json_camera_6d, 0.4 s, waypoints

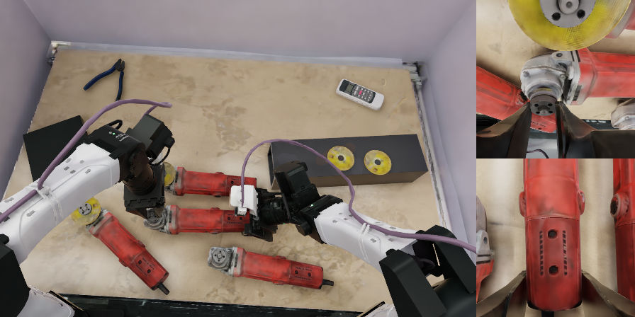R 16 150 801, -81 23 54, 2 -91 42, 50. L -192 117 744, -1 42 91, 100 -8 5, 27. Camera 822, 2 -41 -91
{"right": {"position": [0.016, 0.150, 0.801], "rotation": [-0.585, -0.350, -0.732, 0.022, -0.908, 0.418], "gripper": 0.050}, "left": {"position": [-0.192, 0.117, 0.744], "rotation": [-0.098, -0.903, 0.418, 0.995, -0.083, 0.054], "gripper": 0.027}}

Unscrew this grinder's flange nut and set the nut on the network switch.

{"right": {"position": [0.016, 0.150, 0.801], "rotation": [-0.585, -0.351, -0.731, 0.024, -0.909, 0.417], "gripper": 0.008}, "left": {"position": [-0.193, 0.119, 0.742], "rotation": [-0.873, -0.449, 0.193, 0.488, -0.791, 0.370], "gripper": 0.000}}
